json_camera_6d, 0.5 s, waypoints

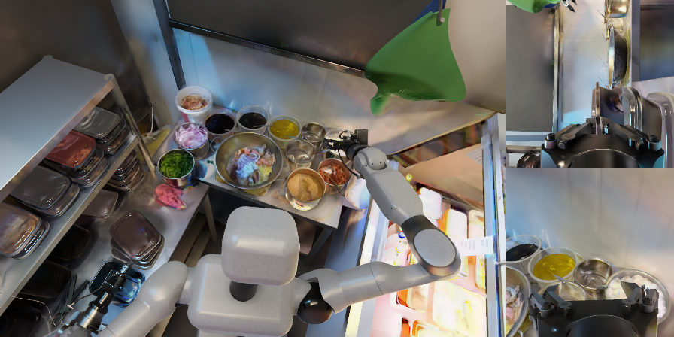R 347 -131 1253, -17 -36 92, 98 -13 13, 88. L -451 345 1097, 46 -76 47, -1 52 85, 7. Camera 1276, 3 -54 -84
{"right": {"position": [0.347, -0.131, 1.253], "rotation": [-0.071, -0.924, -0.377, 0.983, -0.128, 0.130], "gripper": 0.088}, "left": {"position": [-0.451, 0.345, 1.097], "rotation": [0.889, 0.398, -0.227, -0.014, 0.519, 0.855], "gripper": 0.007}}

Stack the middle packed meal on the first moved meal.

{"right": {"position": [0.347, -0.131, 1.253], "rotation": [-0.071, -0.924, -0.377, 0.983, -0.128, 0.130], "gripper": 0.088}, "left": {"position": [-0.451, 0.351, 1.107], "rotation": [0.890, 0.395, -0.228, -0.013, 0.521, 0.854], "gripper": 0.000}}
